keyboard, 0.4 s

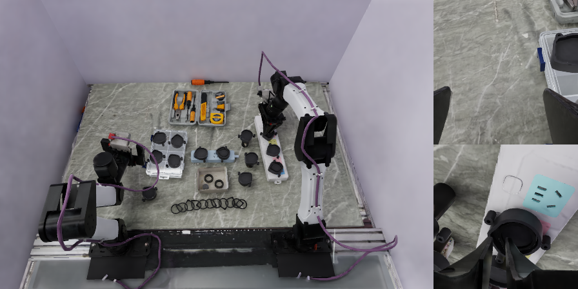R 213 887 615, -26 96 7, 91 22 35, 13. L -312 863 523, 12 18 98, 99 7 -14, 88. Camera 953, 1 85 52, 100 -1 0

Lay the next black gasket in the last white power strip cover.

R> d1 r1 w1 x1
